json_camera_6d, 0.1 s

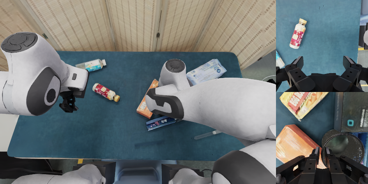R 139 33 834, 2 39 92, 26 89 -38, 13. L -244 24 607, 0 39 92, -8 92 -39, 85. Camera 867, -2 -39 -92
{"right": {"position": [0.139, 0.033, 0.834], "rotation": [0.965, -0.247, 0.084, 0.261, 0.886, -0.384], "gripper": 0.013}, "left": {"position": [-0.244, 0.024, 0.607], "rotation": [0.997, 0.078, -0.030, -0.083, 0.917, -0.391], "gripper": 0.085}}

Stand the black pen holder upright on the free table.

{"right": {"position": [0.139, 0.034, 0.829], "rotation": [0.966, -0.246, 0.084, 0.259, 0.887, -0.383], "gripper": 0.000}, "left": {"position": [-0.244, 0.024, 0.607], "rotation": [0.997, 0.078, -0.030, -0.083, 0.917, -0.391], "gripper": 0.085}}
